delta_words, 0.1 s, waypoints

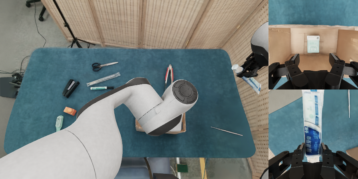R 489 576 323, -5 100 3, -45 0 -90, 33. L 130 672 144, 0 100 3, -100 0 5, 66. Camera 852, 0 93 37, 100 0 0

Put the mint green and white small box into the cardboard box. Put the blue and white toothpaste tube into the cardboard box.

R right 0 tipaway 0 close 33 L left 19 up 35 near 4 tipnear 2 cw 1
